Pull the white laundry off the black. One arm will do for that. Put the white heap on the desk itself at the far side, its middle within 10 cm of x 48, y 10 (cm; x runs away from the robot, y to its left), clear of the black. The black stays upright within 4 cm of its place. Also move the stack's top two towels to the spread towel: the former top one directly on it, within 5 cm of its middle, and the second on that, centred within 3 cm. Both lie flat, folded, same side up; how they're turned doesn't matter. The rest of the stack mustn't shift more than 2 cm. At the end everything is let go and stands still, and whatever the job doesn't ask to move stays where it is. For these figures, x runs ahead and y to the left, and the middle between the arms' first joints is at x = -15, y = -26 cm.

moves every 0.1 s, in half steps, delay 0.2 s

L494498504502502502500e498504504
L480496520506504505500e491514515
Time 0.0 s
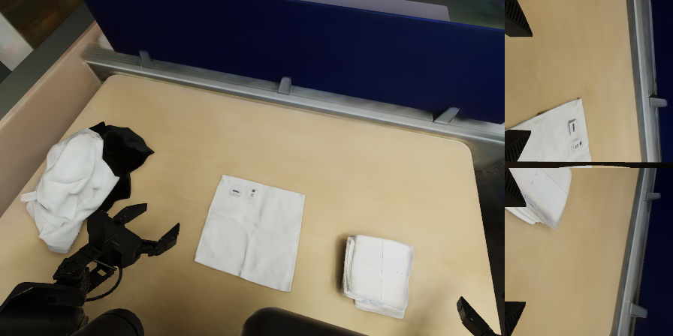C564 R629662247489557581599499514108e568637141 L437668295540559570587499451108e410623167

L457490544513508511500e483528532
L437484563519514514500e474542548
L418476577524516520500e469550565
L399470585524518528500e466552579
L385462590525520534500e463552593
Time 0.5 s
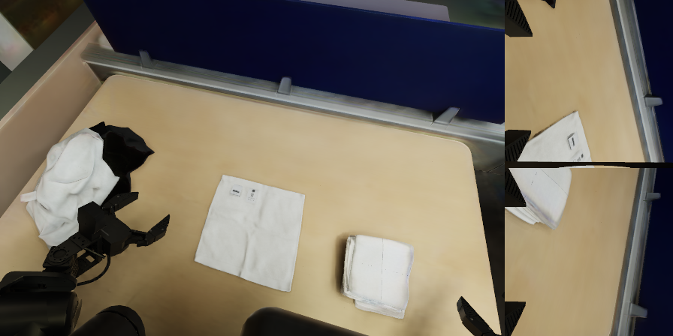C564 R629662247489557581599499514108e568637141 L426665306541555573581515443108e406629177

L369454589521518536500e464548605
L356450580515514539500e465538613
L347446571511510539500e465526617
L344448553505508538500e468514619
L342448535499504534500e471502615
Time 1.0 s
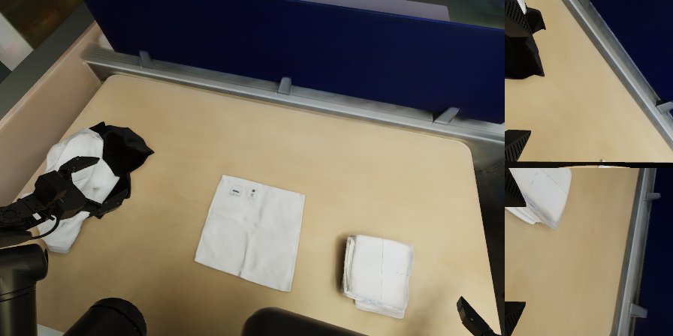C564 R629662247489557581599499514108e568637141 L397657324536557574561546435108e398638198

L349452518494500529500e473490609
L362458503490496523500e476482596
L381466488487496517500e479476584
L404470480489496511500e482474570
L424478478490496505500e486474553
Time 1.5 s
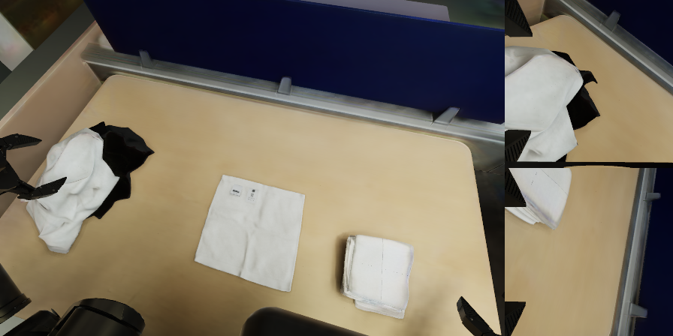C564 R629662247489557581599499514108e568637141 L357647327519572566542555428108e390637226

L448484480492496503500e489478539
L471490488494498500500e494486523
L490494497e497494510
L496498500
hold
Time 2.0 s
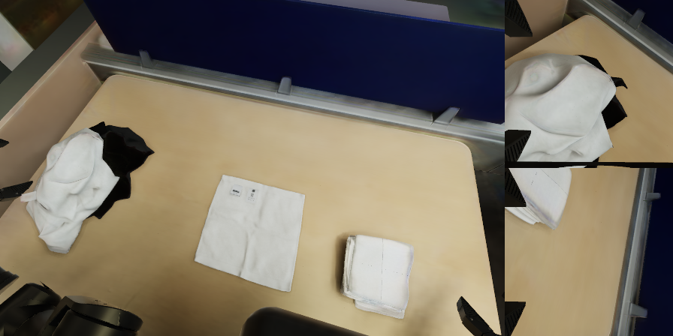C564 R629662247489557581599499514108e568637141 L346644323516577562543551425108e388632235

hold
hold
hold
L503524508492508497460
L507548513483514493460
L507542509487510493460
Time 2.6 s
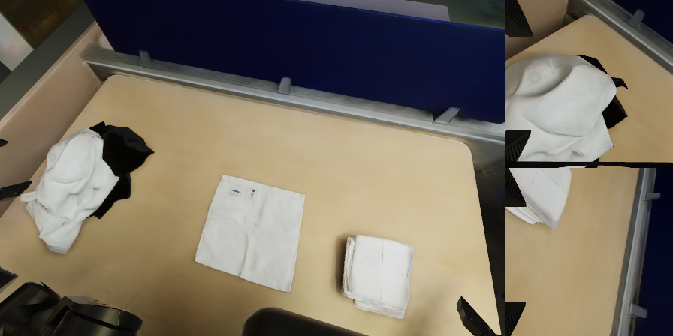C564 R629662247489557581599499514108e568637141 L345645324517578560541549424104e386630236

L507536507490508495460e475466488
L507534507490508495460e471458486
L502544498484508497470
L502532498490504497483
L502522500498502498494
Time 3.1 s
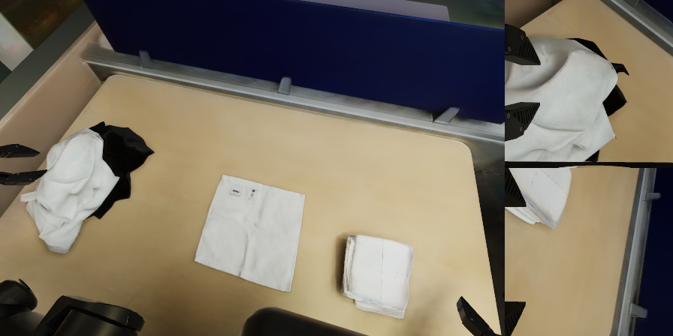C564 R629662247489557581599499514108e568637141 L347654326526583550537539416038e381623236

L502518502e489486483
L502518500e488484479
L497518492494500502500
L500516496
L500514500
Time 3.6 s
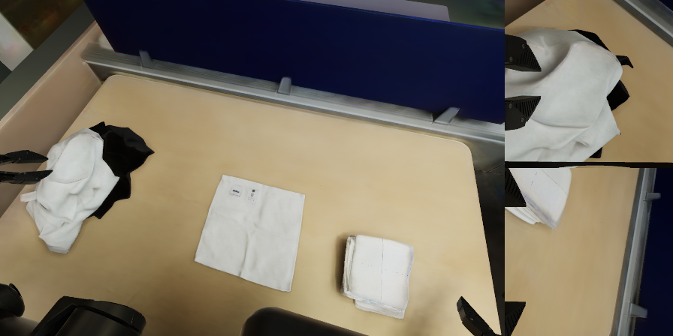C564 R629662247489557581599499514108e568637141 L347658326527583549536539415032e379619235

L502516498e493490489
L502516498e491488487
L500516494
L500510496498500500467
L500508496498500500467
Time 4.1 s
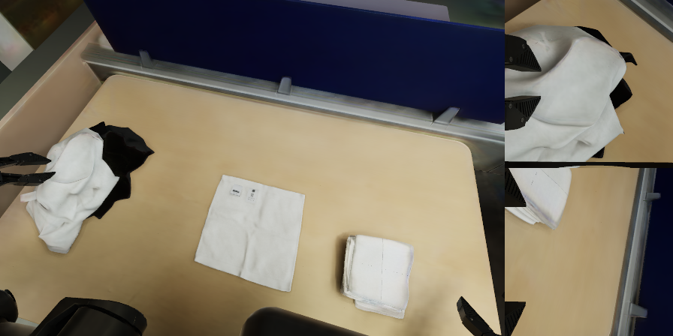C564 R629662247489557581599499514108e568637141 L347660327527583549536539415032e379618234

L502508498498500500477
L502506498498500500491
L502506498498500500491
L502504498498500500491
L502504498
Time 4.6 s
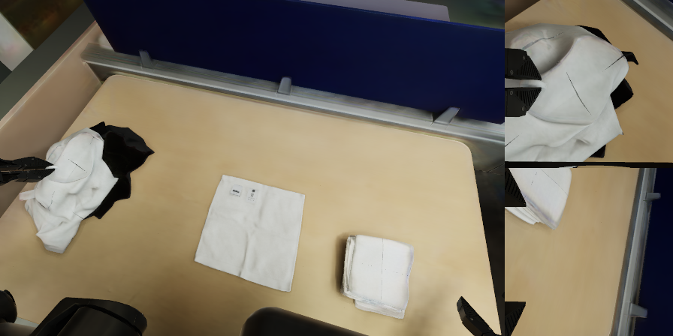C564 R629662247489557581599499514108e568637141 L347660327526583549536539415010e378618233

L502504498
L502504498
L500504498
L500504498
L500504498
L502504498
L502504498
L500504498
L500504498
L500504498
L502504498
L502504498
L504494502502500500491e502504500
L509470507510502499491e506512496
L515432515522504502491e509522493
L514390519533504507491e513530491
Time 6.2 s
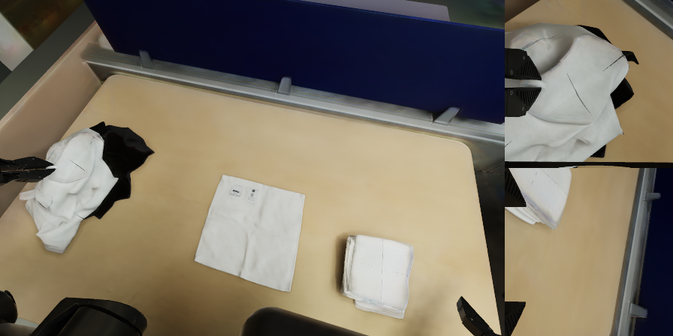C564 R629662247489557581599499514108e568637141 L348660326527583550536539415010e379620233

L509362509539502511491e519536490
L497348492543498515491e523540490
L487350469543490517491e527544492
L480360447542484519491e531546491
L477378434536482519491e532542495
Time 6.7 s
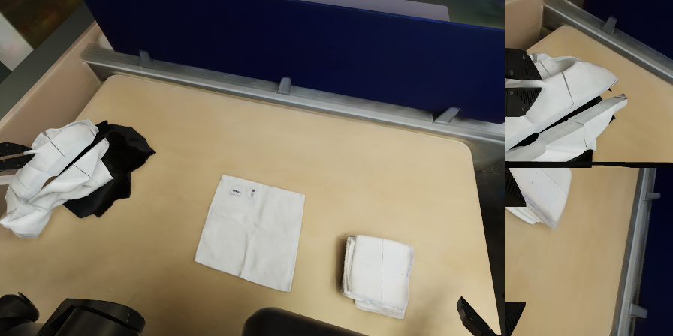C564 R629662247489557581599499514108e568637141 L350635326521570569530562428010e383627230

L476404432529480516491e528534498
L481428441523482512491e524528500
L487456459515488507491e514516501
L493474483508494503491e504506502
L496488494
